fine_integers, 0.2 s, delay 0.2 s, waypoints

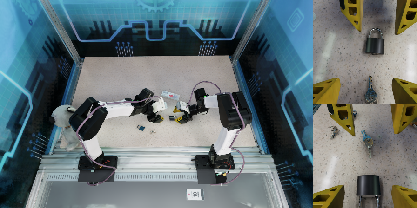R 258 -117 40, -7 86 -51, 100 8 0, 49. L 263 -28 57, 12 -66 -74, -99 -17 -1, 57. Camera -190 -7 946, 51 0 -86, -1 -100 -1
25803,-11689,3968,-15191,-16445,-8620,4876,26267,-2763,5664,19613,-16553,7695,5660

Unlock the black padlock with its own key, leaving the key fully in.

25807,-11089,1768,-15267,-16363,-8358,5004,25476,-1358,2664,20610,-16983,6323,5748
